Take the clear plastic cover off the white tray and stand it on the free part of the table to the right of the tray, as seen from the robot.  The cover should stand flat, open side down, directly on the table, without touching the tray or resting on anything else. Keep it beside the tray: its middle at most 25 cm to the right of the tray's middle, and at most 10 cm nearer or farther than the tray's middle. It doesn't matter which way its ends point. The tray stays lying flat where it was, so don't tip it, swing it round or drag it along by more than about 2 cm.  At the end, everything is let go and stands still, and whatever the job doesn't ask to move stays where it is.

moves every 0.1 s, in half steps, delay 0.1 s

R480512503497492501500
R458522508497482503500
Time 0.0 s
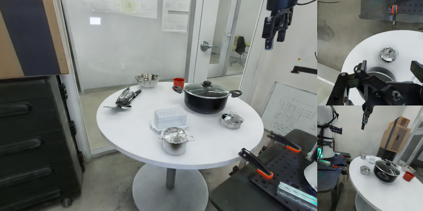C526 R603516396525596510424526441082e640437283

R434536511494470504500
R418546513492462505500
R427544511492466505500
R425546512492466505500
R422546513491466507500
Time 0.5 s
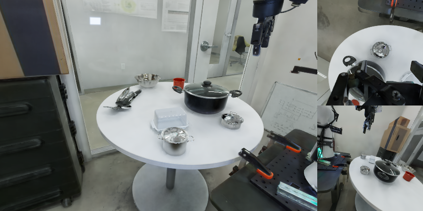C526 R591522398522597511436523426082e639433291

R427544512491468507500
R422546513491466507500
R420548514489464506500
R423542515489466506500
R423544517489466506500
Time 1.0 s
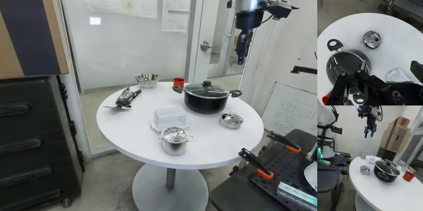C526 R579530400517598511451519415082e636429300

R419546520489464506500
R424542520491466507500
R422546519489466506500
R419550520489464506500
R426546519491466507500
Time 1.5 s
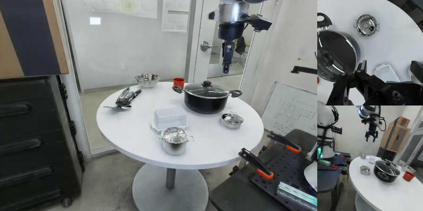C526 R564540402512599510472513405082e628426312

R424552520491466507500
R421554521489464506500
R426550519489468506500
R426554521489466506500
R423558522491464507500
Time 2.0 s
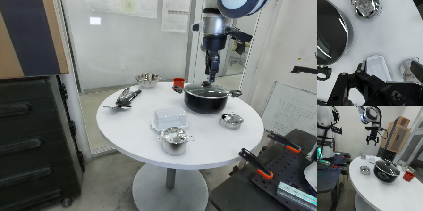C526 R551550403507600507493507401082e618426324

R429554522492466505500
R427558521492466505500
R425562522492464505500
R429558522493468506500
R436556520493472506500
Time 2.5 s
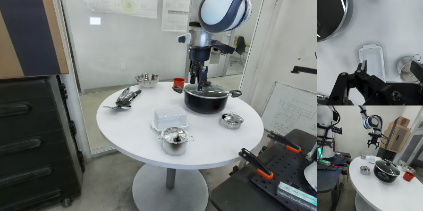C526 R539560405503600503514503401082e607428334

R443550519494476504500
R449542515494480504500
R454534512496484505500
R464522510496488505500
R469518507499492504500
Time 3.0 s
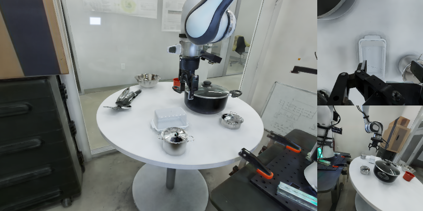C526 R532569407502600500525500403082e599431342

R474514507
R474514507
R474514505
R474516505
R476516506
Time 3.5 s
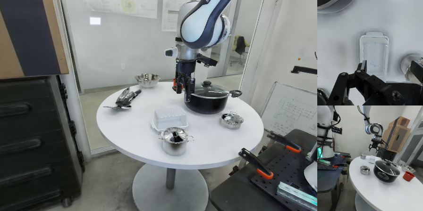C526 R530571408502600500527500404082e596433344

R479512505
R483508504
R485502505
R486500503
R489498502
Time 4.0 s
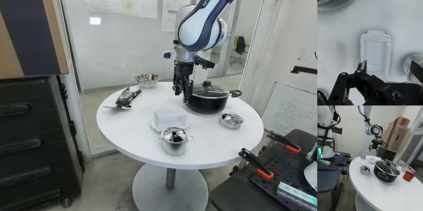C526 R528573408502600500527500404082e594434345

R489500502
R491500501
R494500500
hold
hold
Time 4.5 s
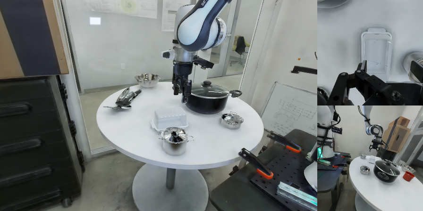C526 R527573409501600500527500404082e594434346

hold
hold
R490512503
R479522505500502500500
R467536507
R462542509
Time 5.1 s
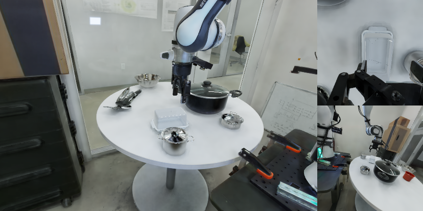C526 R526574409500600500528500404082e593435347

R464542510
R469538507
R476532508500508500500
R481526505500508500500
R485520505500508500500
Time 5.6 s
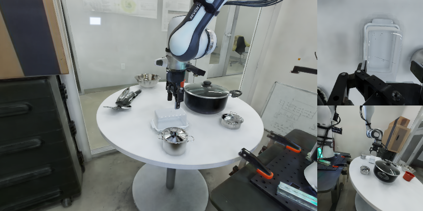C526 R520582410500600500528500404082e587440351

R490514503501506498500
R493514502501506498500
R494516500501506498500
R496518500
R496514500
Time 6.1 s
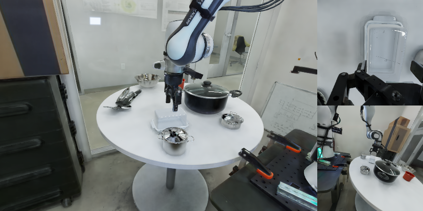C526 R519584410500600499528499404082e585442353

R497508501
R497504501
hold
hold
hold
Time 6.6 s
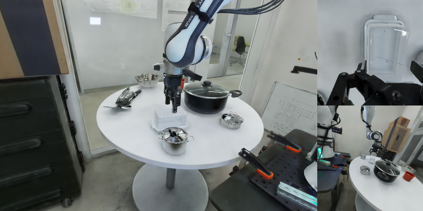C526 R518586410500600499527499404082e584443353

hold
hold
hold
R503500503
R503500503
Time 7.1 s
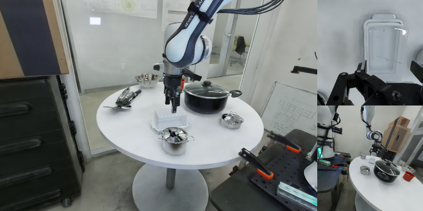C526 R518586410500600500525500403082e583443353

R503506503
R500512504
R500514504
R500510504
R500506504
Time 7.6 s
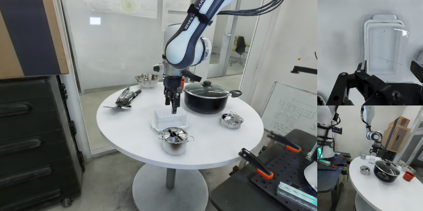C526 R518587410501600500525500403082e583443354

R500502504
R500500504
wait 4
R503504503
R505510504
R505514504
R503516503
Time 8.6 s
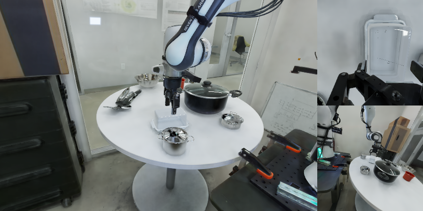C526 R518588411501600500525500403082e582444354

R504516501
R502516501
R501516503
R499516502
R499516502
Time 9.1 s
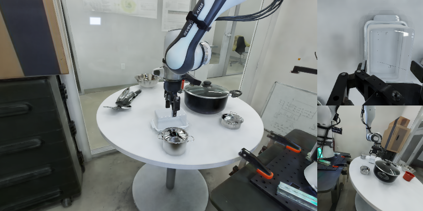C526 R518591411501600500525500403082e581445356

R499516502
R499512502
R499506502
hold
hold
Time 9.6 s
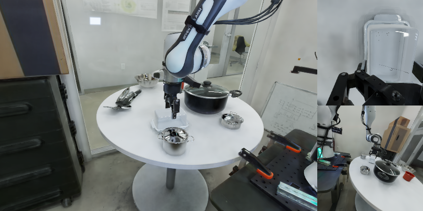C526 R518594411501600500525500403082e580447357

hold
R502498501499500502460
R502498501499500502460
R503498499499500502460
R501498496500498500460
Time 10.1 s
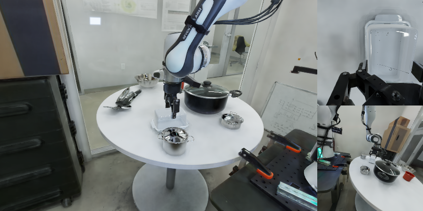C526 R518593412501600500525500403078e580447357

R503490493500498500460
R506484490
R509472488
R511460487
R518446486500490500490
R526436482498480499490
R547436479496466499490
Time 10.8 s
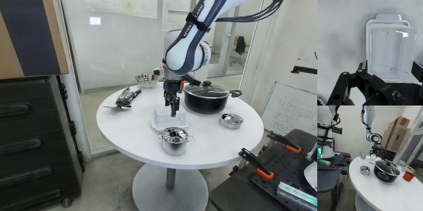C526 R518589412499600501528502404078e583444355

R564438478497456497490
R584456477497450497490
R594472474497448497490
R598484473497446497490
R597492475499446497490
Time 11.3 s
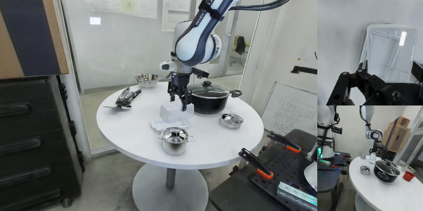C526 R529584411500600500554500416078e590439353

R592494478500444500490
R590496477502444501490
R585494479502444501490
R576492480502448501490
R556490483502460501490
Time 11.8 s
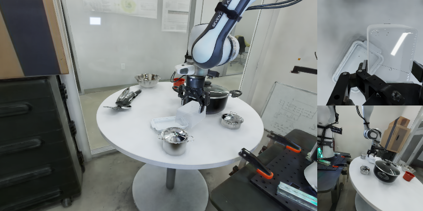C526 R545587409501600499579499439078e596436353

R547488484502464501490
R542488486502464501490
R539488487502464501490
R530488490502474501490
R527488491502476501490
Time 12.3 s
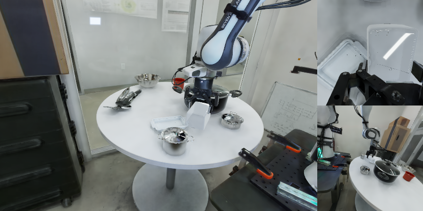C526 R551587408500600499590499456078e600435352

R525488490502474501490
R527488491502470501490
R525488490502472501490
R524488492502472501490
R524488492502470501490
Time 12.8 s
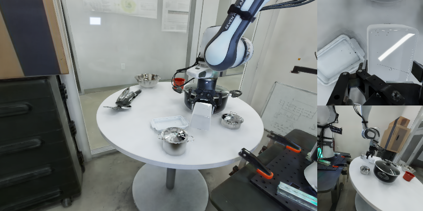C526 R554588408500600499595500469078e601435352

R520488493502478501490
R516486493502486501490
R514486492502492501490
R509486493
R509486493
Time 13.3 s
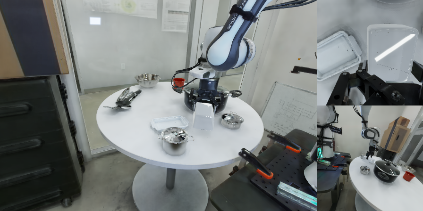C526 R555588408500600500598500478078e602434352

R509486493
R509488493
R507490494
R503494497
hold
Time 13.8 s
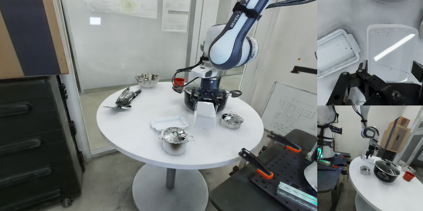C526 R557586407500600501598500480078e603433350

hold
hold
R499504502
R497504501
R497504501
R497504501
R497504501
R497504501
R497504501
R497504501
R497504501
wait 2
R497500503
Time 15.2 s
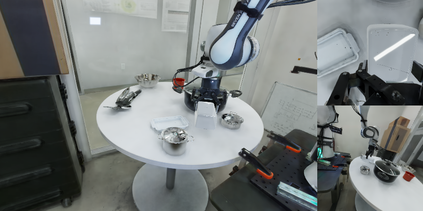C526 R557586407500600500598500480078e603433349

R497500503
hold
hold
hold
hold
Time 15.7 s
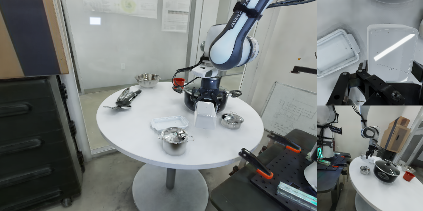C526 R557586407500600500598500480078e603434351

hold
R502510507
R503520514
R505532521
R508540524
R509540527
R509530521
R508526518
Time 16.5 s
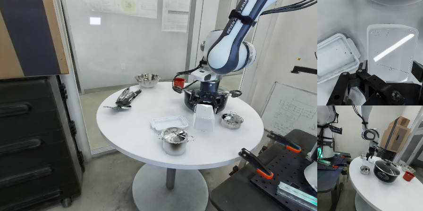C526 R557592410499600499598501479078e601436355

R508522514
R508520512
R508520512
R508522512
R509522510
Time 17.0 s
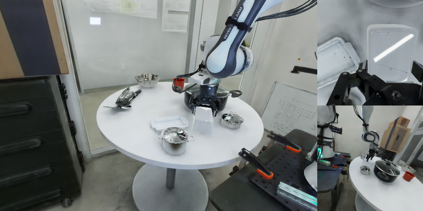C526 R557595411498600499598501478078e600439359

R508518507
R508512507
R506506507
R506502507
R509502505
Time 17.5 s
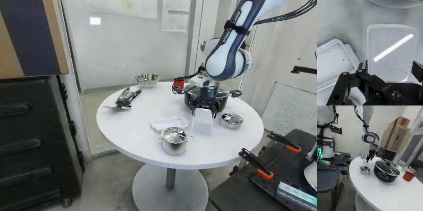C526 R557597411498600499598501478078e599440361

R509502505
R507502503
hold
hold
R497500497
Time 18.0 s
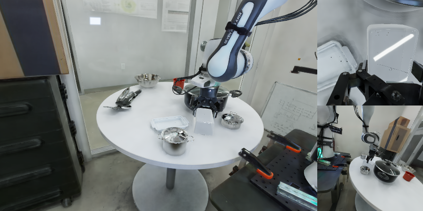C526 R558598412500600500598500480078e599440361

hold
hold
hold
hold
hold
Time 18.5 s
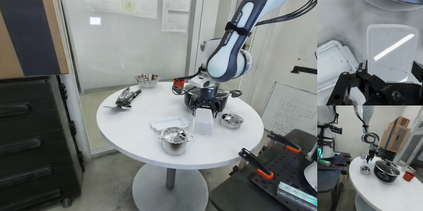C526 R558598412500600500598500480078e598440361

R500498500500500500514
hold
hold
hold
R504492495
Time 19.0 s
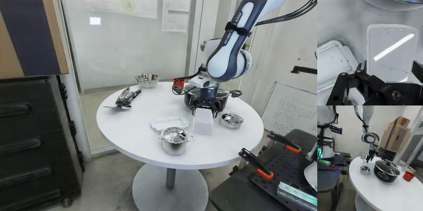C526 R557597412500600500598500480082e599440360

R507486492
R508476490
R509466488
R509448487
R510436485
R511414483
R511398483
R514386482
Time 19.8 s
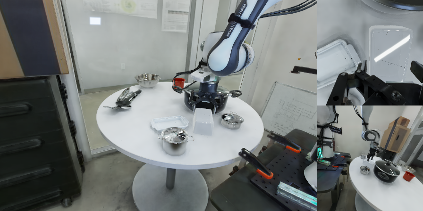C526 R557590413500600502598501480082e601436355

R516382480
R517396479
R517414479496498500500
R515444478494496500500
R515470478493496502500
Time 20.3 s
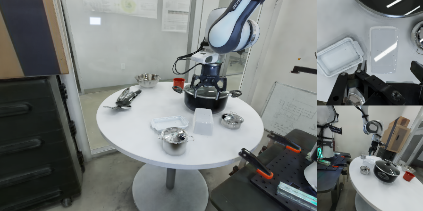C526 R557572413501600503598500478082e607430342

R512486479493498502500
R512492481493498502500
R510492480493498502500
R509492482495498502500
R508492486
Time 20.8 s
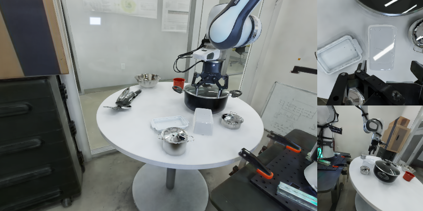C526 R558571412501600501598500479082e608429340

R505492491
R504494495
R501496498
hold
hold
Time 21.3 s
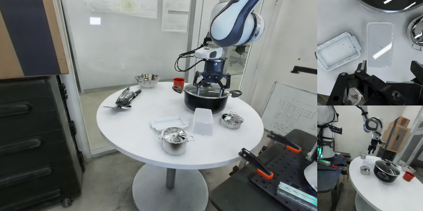C526 R559570410500600500598500480082e609428338

hold
hold
hold
hold
hold
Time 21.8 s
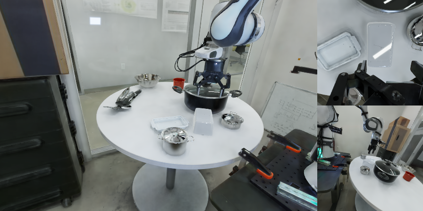C526 R559570410500600500598500480082e609428338

hold
hold
hold
hold
hold
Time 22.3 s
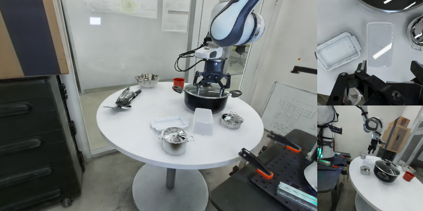C526 R559570410500600500598500480082e609428338

hold
hold
hold
hold
hold
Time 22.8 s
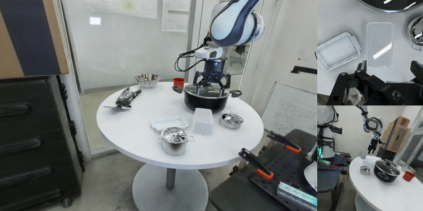C526 R559570410500600500598500480082e609428338

done
